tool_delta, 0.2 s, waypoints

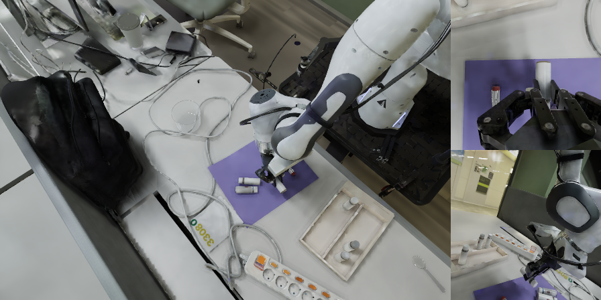R 162 911 350, 22 91 -35, -85 0 -53, 22. Camera 983, -1 89 46, 100 1 0

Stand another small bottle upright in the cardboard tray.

R499501499499498500478
